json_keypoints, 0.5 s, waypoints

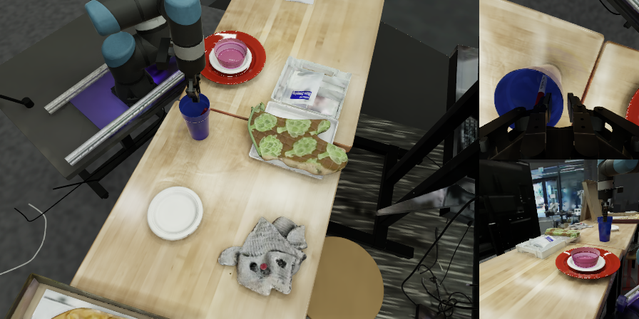R 365 14 150, 4 -6 -100, -64 76 -7, 21. Camera 858 -348 900, -30 34 -89, 75 67 0
{"arm": {"points": [360.2, 21.5, 270.1, 378.0, -1.7, 152.0, 351.6, 29.9, 149.0]}}

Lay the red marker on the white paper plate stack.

{"arm": {"points": [357.6, -44.7, 297.8, 400.2, -36.1, 184.1, 373.6, -4.5, 184.0]}}
